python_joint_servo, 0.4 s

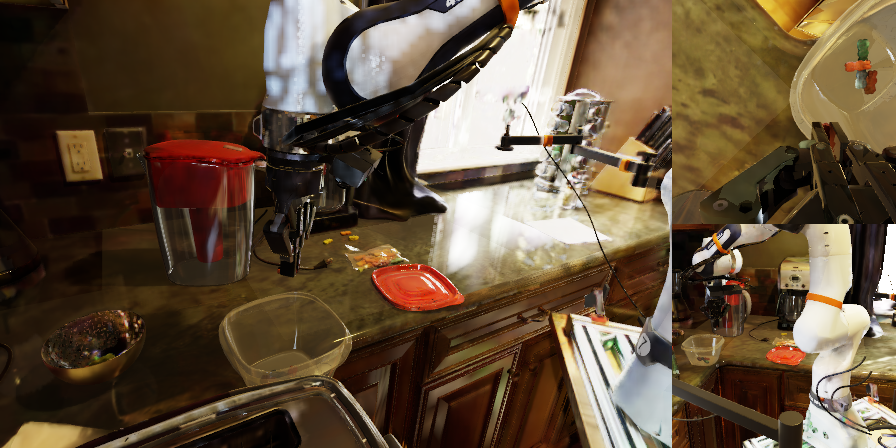R joints 11 6 5 -119 0 129 12, 562 157 143, 4 3 -100, -6 100 2, 10. Camera 345 594 409, 30 -88 -38, -94 -34 4
arm.servo_j([0.185, 0.108, 0.086, -2.075, -0.004, 2.251, 0.201])
arm.gripper.move(0.010)

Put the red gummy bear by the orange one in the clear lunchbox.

arm.servo_j([0.259, 0.216, 0.125, -2.000, -0.054, 2.235, 0.329])
arm.gripper.move(0.000)
